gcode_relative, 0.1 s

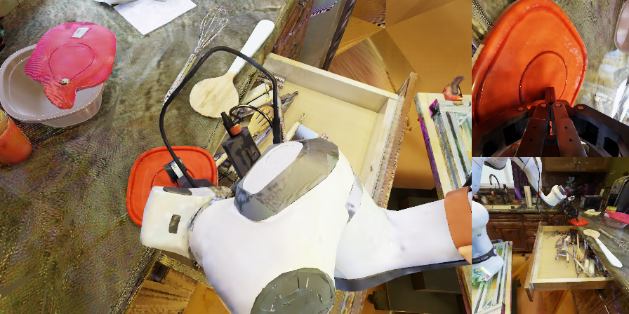R 701 97 21, 44 -55 -71, 46 -54 70, 0. Camera 593 288 514, 3 -45 -89, -100 -7 0

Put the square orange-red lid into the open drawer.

G91 G1 X-0.1 Y-0.2 Z2.3 A0.0 B0.0 C0.0 S0.0
